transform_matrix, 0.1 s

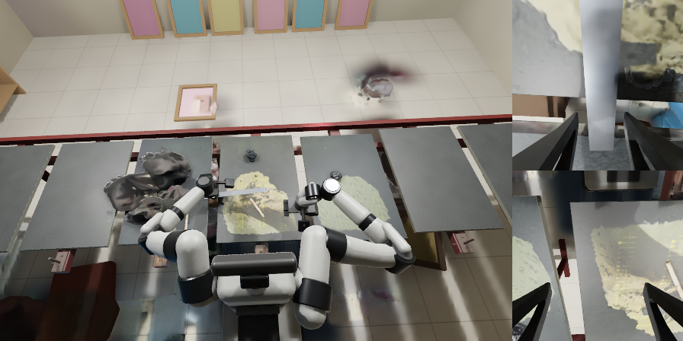R 305 -179 131, -1 2 -100, 2 100 2, 89. L 473 204 13, 0 -1 -100, -100 -7 0, 43. Camera -131 -14 1196, 53 1 -85, -3 -100 -2
right matrix: -1.000 0.017 -0.011 0.305 0.017 1.000 0.021 -0.179 0.012 0.021 -1.000 0.131; gripper: 0.089
left matrix: 0.072 -0.997 -0.001 0.473 -0.997 -0.072 -0.005 0.204 0.005 0.001 -1.000 0.013; gripper: 0.043

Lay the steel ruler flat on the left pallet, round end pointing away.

right matrix: -1.000 0.017 -0.011 0.303 0.016 1.000 0.022 -0.178 0.011 0.022 -1.000 0.129
left matrix: 0.067 -0.998 -0.001 0.471 -0.998 -0.067 -0.002 0.205 0.002 0.001 -1.000 0.007; gripper: 0.044
